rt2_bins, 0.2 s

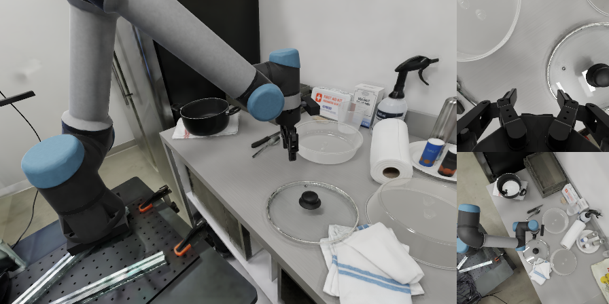R 585 -98 119, 3 -7 -100, -47 -88 5, 68. Camera 164 -550 545, 35 75 -56, 87 -49 -12

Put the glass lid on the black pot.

0 117 97 126 127 129 125 51
